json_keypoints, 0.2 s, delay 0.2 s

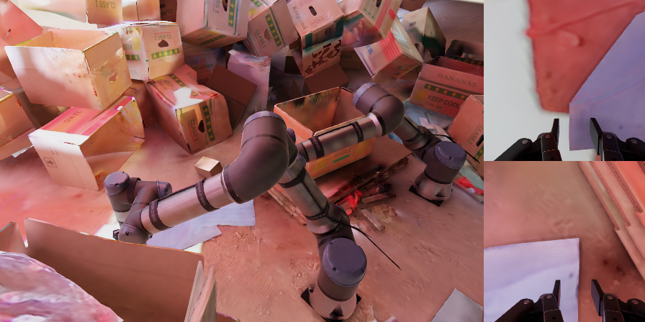R 496 278 46, 0 1 -100, -63 -77 0, 41. L 567 772 45, 0 0 -100, -41 -91 0, 41. Camera -163 911 940, 59 -52 -62, -65 -76 0
{"right": {"points": [496.6, 276.9, 165.9, 515.5, 301.4, 45.9, 476.6, 253.8, 45.8]}, "left": {"points": [567.3, 772.6, 165.0, 554.9, 744.7, 45.0, 579.9, 800.2, 45.0]}}

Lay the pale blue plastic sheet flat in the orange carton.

{"right": {"points": [494.0, 277.7, 158.0, 512.6, 302.1, 38.0, 474.3, 254.6, 37.9]}, "left": {"points": [564.4, 772.4, 156.8, 551.8, 744.3, 36.9, 577.0, 800.1, 36.8]}}
